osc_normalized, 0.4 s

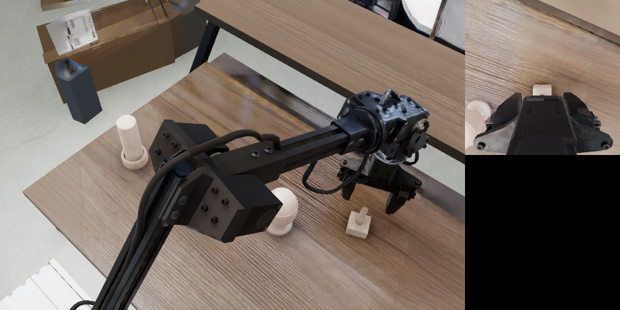R 406 -103 65, 0 1 -100, 32 -95 -1, 49. Camera 23 -176 596, 47 39 -79, 63 -77 0

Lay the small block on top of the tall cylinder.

[-0.008, 0.008, -0.174, 0.001, 0.015, -0.002, -1.00]
